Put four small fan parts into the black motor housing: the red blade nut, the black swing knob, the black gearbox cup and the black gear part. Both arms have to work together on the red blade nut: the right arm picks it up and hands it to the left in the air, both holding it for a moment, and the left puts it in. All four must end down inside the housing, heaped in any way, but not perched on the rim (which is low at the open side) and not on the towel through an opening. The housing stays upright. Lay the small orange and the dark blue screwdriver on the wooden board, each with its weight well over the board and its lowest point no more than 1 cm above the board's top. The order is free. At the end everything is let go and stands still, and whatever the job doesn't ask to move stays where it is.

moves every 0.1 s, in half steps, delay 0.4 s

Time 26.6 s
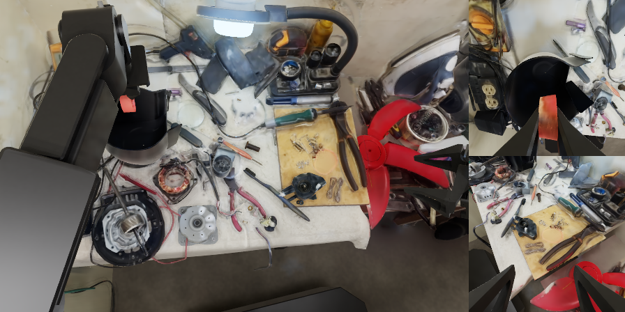C568 R595636296428559537545498589065e695615237 L466628326498599510598500520017e463572242

R525506500495506497500
R527508498495506495500
R526506502497506495500
R522506501
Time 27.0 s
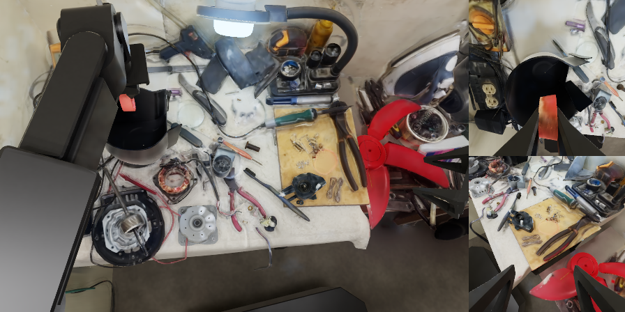C568 R600637296431562538548500588065e697612233 L466627326498599510598500520017e463571242

R514506501
R512506501
R510506500
R512506501
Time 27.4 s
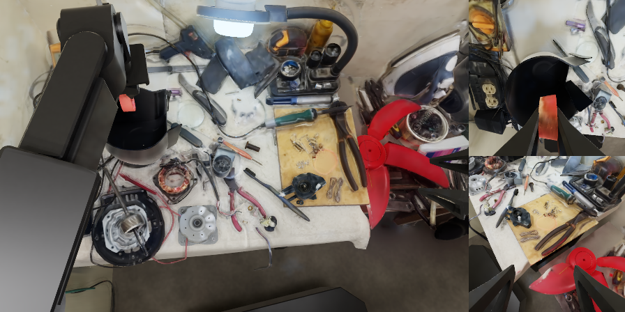C568 R603637296433563539550500587065e698610232 L466627326498599510598500520017e464571242

R510506500
R508504502
R503500503
R504500501
hold
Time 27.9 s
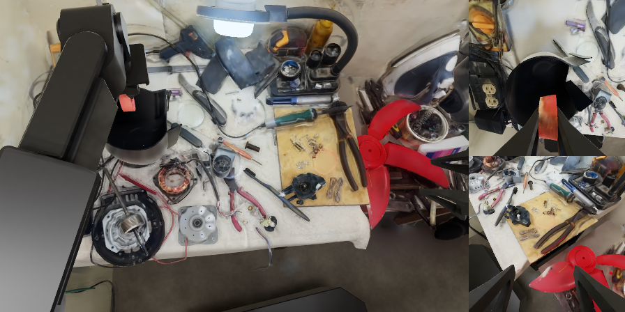C568 R603638296434564539550500586065e698610231 L466627326498599510598500520017e464571242

hold
hold
hold
L502526500
L506552501
